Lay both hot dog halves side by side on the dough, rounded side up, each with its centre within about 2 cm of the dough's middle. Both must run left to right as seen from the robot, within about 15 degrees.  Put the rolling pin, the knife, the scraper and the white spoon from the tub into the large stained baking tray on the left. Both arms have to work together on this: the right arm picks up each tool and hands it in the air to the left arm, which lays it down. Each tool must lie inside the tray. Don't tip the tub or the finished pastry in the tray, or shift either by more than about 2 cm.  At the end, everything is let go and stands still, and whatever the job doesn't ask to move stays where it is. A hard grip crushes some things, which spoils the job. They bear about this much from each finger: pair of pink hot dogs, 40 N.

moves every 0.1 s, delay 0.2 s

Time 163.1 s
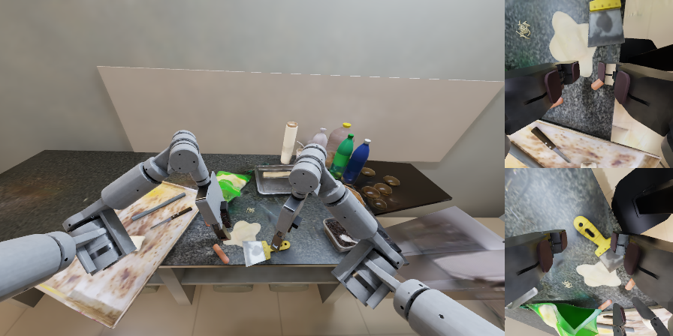C537 R536677352495600506429501430098e586621304 L474674357522597500501500400056e394608316 E500537

R491500496500537501500 L490498503e497503498
R490501496499538500500e483498496 L496499501501500500507
R489501497499537500500e486496499
R492501499500537500500
R491501497500537500500 L500500500500500500506
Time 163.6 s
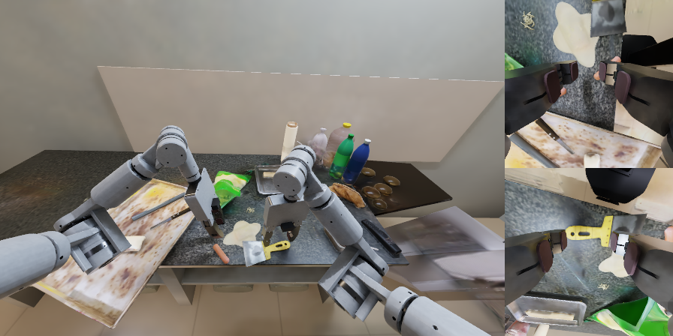C537 R532677350500600507400500495099e576621300 L470672358523597501501501400050e390608316 E500537

R489502497500537500500
R488503497500537500500e496492505
R490504497500538500500 L500501500500500500506
R491504499500538500500
R489505498500537500500
